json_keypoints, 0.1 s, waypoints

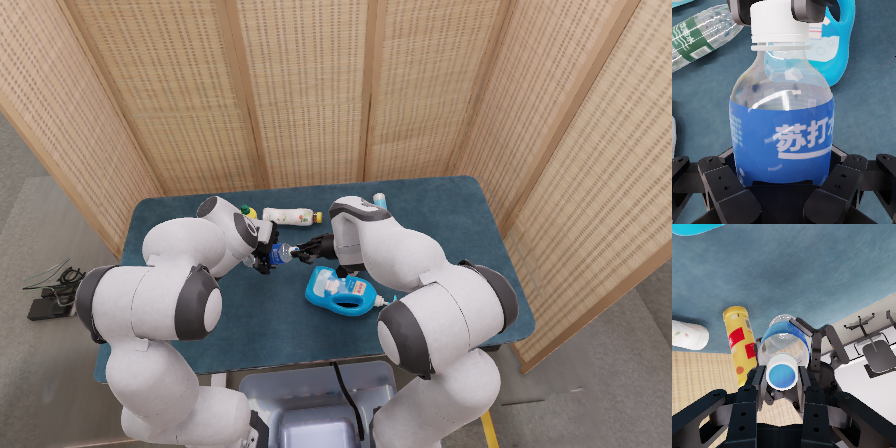R 463 42 230, 24 81 -54, -82 46 33, 27. L 488 120 150, 6 -43 -90, -97 18 -15, 52. Camera -158 -45 1252, 57 -2 -82, -3 -100 1
{"right": {"points": [434.1, -55.3, 294.2, 482.6, 30.6, 221.9, 443.6, 52.5, 237.3]}, "left": {"points": [480.9, 172.2, 257.7, 452.9, 126.6, 144.3, 523.3, 113.8, 155.2]}}

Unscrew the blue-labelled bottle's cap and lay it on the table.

{"right": {"points": [433.4, -53.6, 292.3, 470.0, 40.3, 226.4, 451.5, 47.5, 229.3]}, "left": {"points": [481.1, 172.1, 257.9, 472.0, 122.8, 147.6, 503.8, 116.9, 152.4]}}
